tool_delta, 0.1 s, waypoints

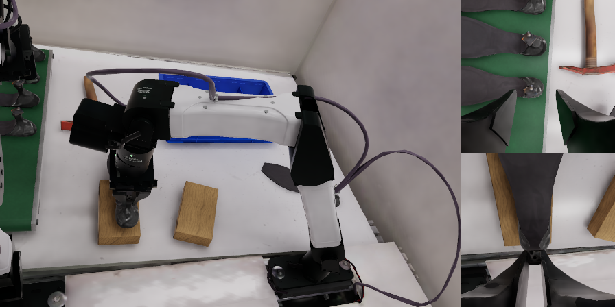R -12 604 429, -1 95 31, 98 -6 21, 14. L -275 529 606, -14 67 73, 94 -15 31, 46. Camera 715, 22 69 69, 95 -30 0

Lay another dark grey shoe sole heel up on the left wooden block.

R500488497505503502486 L499500500500500500501
